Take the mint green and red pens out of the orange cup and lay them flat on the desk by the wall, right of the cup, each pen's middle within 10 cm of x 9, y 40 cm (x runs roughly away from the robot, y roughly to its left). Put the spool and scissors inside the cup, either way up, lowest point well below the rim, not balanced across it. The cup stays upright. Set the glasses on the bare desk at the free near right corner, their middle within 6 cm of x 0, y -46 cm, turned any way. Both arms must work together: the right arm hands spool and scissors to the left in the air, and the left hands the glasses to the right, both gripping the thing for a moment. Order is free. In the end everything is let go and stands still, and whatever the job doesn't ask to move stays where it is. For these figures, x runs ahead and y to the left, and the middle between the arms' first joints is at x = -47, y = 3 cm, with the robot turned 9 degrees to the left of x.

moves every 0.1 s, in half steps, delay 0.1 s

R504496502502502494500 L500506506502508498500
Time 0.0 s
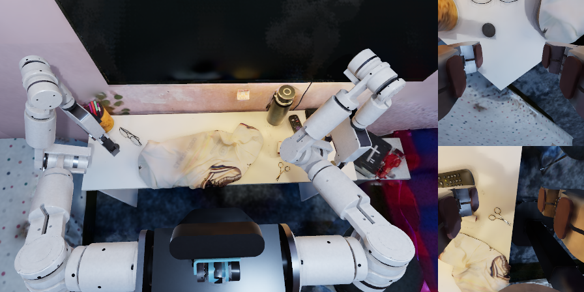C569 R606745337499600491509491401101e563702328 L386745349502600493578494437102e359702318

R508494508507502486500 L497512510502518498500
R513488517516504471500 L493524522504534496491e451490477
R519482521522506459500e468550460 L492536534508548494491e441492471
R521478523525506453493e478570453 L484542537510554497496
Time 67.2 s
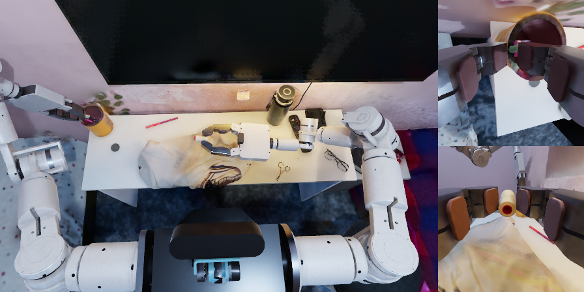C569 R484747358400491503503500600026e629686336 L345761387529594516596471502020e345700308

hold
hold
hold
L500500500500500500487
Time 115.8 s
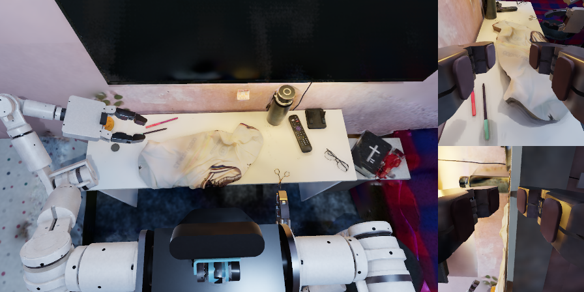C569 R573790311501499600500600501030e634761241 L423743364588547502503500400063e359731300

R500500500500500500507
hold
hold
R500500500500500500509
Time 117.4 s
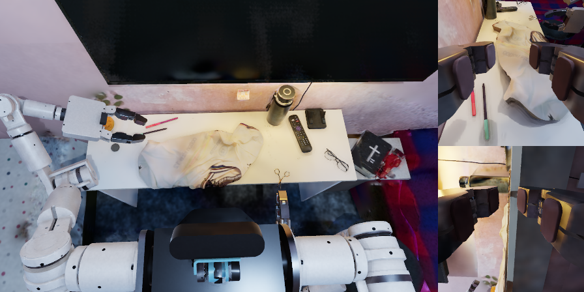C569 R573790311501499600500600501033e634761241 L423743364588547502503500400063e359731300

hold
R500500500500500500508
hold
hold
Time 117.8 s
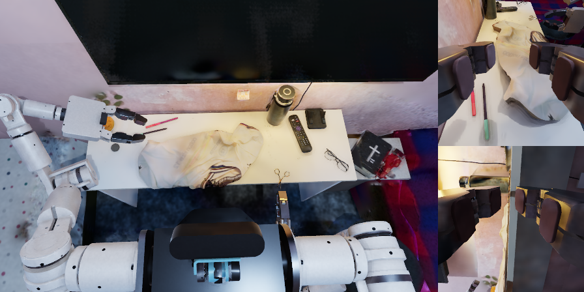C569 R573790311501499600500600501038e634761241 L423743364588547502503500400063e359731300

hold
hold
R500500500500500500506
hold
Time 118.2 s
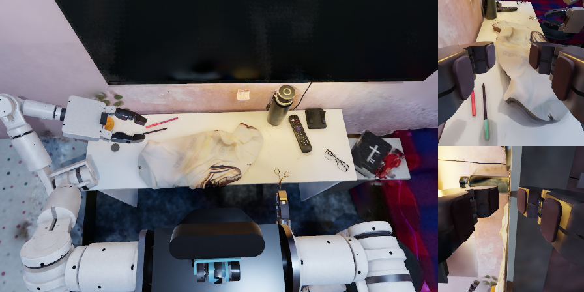C569 R573790311501499600500600501038e634761241 L423743364588547502503500400063e359731300

hold
R500500500500500500508
hold
hold
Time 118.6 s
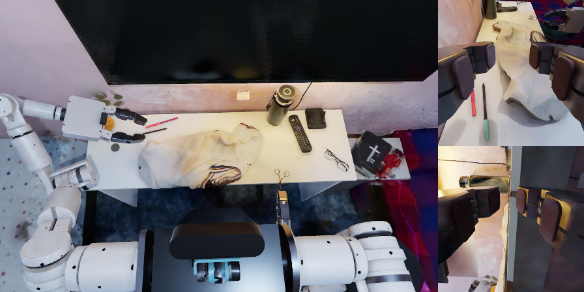C569 R573790311501499600500600501034e634761241 L423743364588547502503500400063e359731300

R500500500500500500506
hold
hold
hold
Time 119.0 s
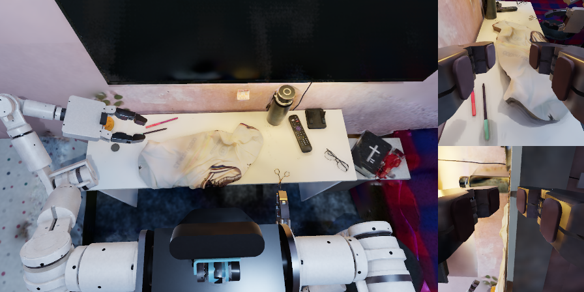C569 R573790311501499600500600501039e634761241 L423743364588547502503500400063e359731300

hold
R500500500500500500506
hold
hold
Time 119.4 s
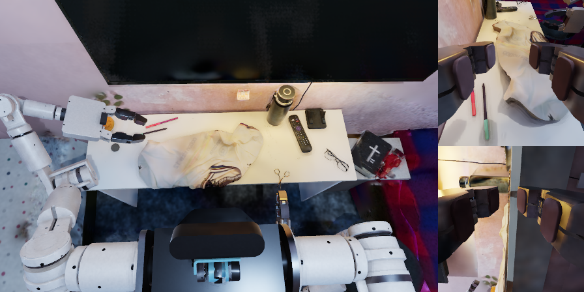C569 R573790311501499600500600501034e634761241 L423743364588547502503500400063e359731300

R500500500500500500508
hold
hold
R500500500500500500508
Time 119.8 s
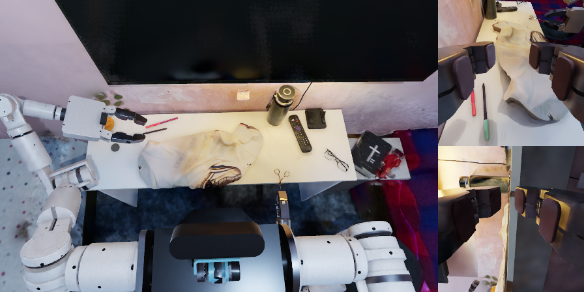C569 R573790311501499600500600501036e634761241 L423743364588547502503500400063e359731300

hold
hold
hold
hold
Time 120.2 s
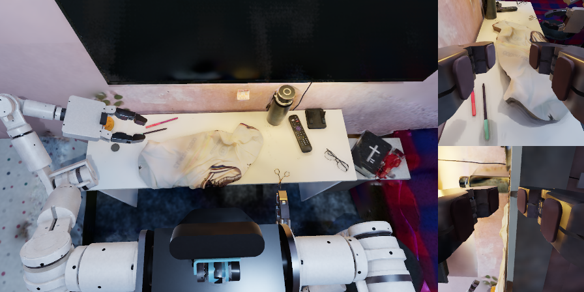C569 R573790311501499600500600501031e634761241 L423743364588547502503500400063e359731300

hold
hold
hold
R495502510500504500507
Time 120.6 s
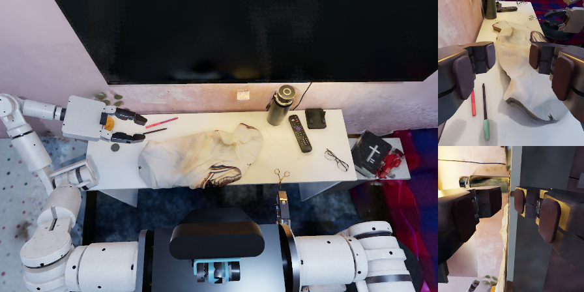C569 R573790311501499600500600501039e634761241 L423743364588547502503500400063e359731300

R491502522500506500500
R490500532500506500500
R492500538502506500506
R496500534502504500493
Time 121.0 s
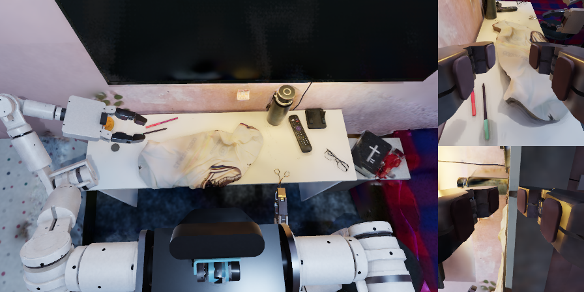C569 R571791317505499600500600501026e631762243 L423743364588547502503500400063e359731300

R501498526
R501498516
R499500510500500500492
R500500506500500500482
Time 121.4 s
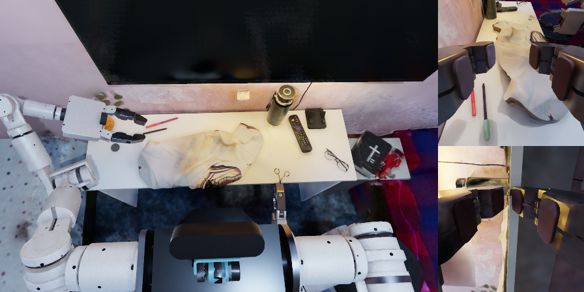C569 R570791320506499600499600501015e630763245 L423743364588547502503500400063e359731300

R502500506500500500495
R502500506
R500500506
R500500504500500500507
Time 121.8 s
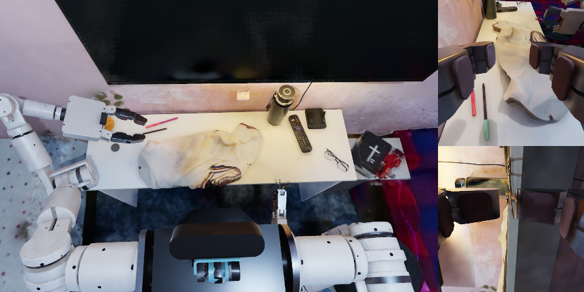C569 R571791321506499600499600501004e631763246 L423743364588547502503500400063e359731300

hold
hold
hold
hold
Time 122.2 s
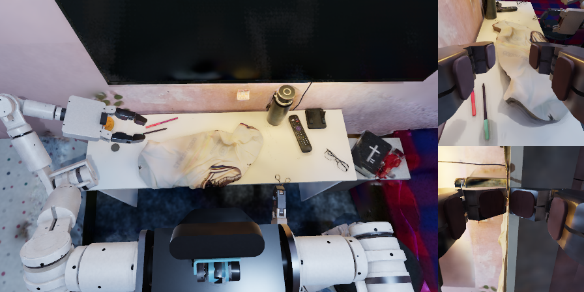C569 R571791321506499600499600501004e631763246 L423743364588547502503500400063e359731300

hold
hold
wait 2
R500484498 L516500497498500496505
R500466496 L530500496498502492505
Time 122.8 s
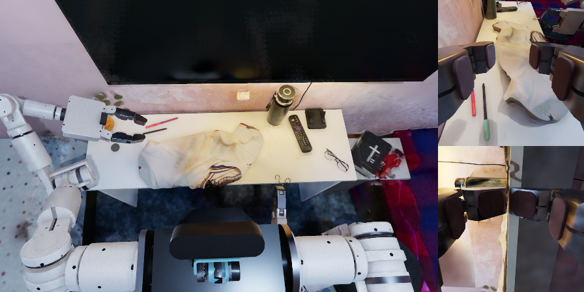C569 R571789321506499600500600501004e632762247 L425743364589545502502500400068e362733300

R498434496500498500500 L565504487499508482509
R496406494500494500500 L595506483499510474507
R479410511500480502500 L615506478496512470511
R464422530500466502500 L623506477496514468508
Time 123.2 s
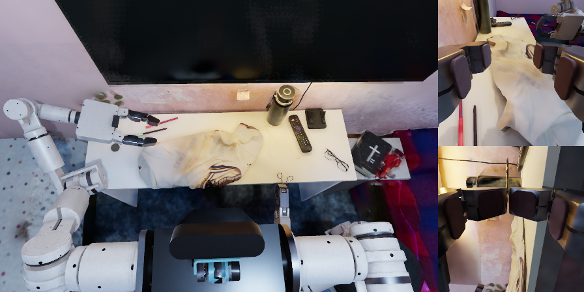C569 R569773322499499600500600501004e640758254 L442743361595530496496499400082e370738299

R453434548502452502500 L617506478498512468510
R445442559504442502500 L609506478498512470506
R439446561504440500500 L577504484497508480500
R435448559504442500500 L549502491497506488500
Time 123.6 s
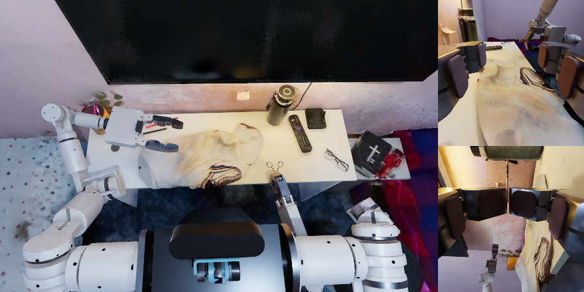C569 R553760333455498589496600501004e661736280 L464745357599510487487499401092e383745297

R425454554506442500500 L522502495498504494500
R413460549506442500500 L506500498
R400464543506444500500
R390468538508444500500
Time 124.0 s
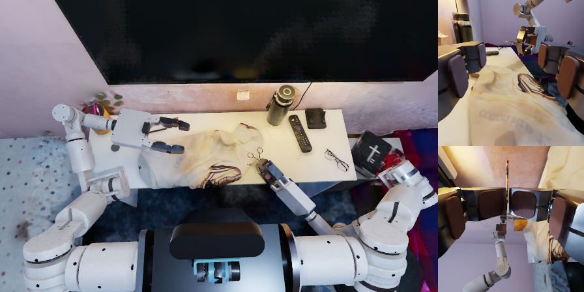C569 R536754341425496566494600500004e669710302 L466745357599508486486499401092e385745297

R382472532508444502500
R376476531508444500500
R370476527506442500500
R368476525506442502500
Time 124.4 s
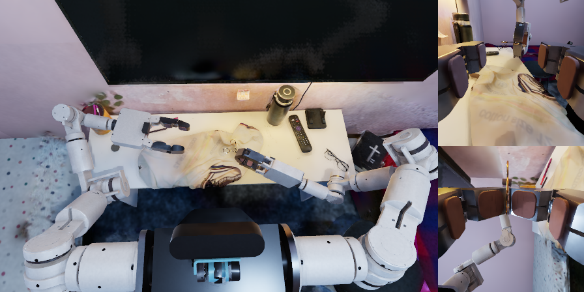C569 R510750347405493529492600499004e656691321 L466745357599508486486499401092e385745297

R375478523508446502500
R381484518508448502500
R413488511506464500500
R442494507504478500500
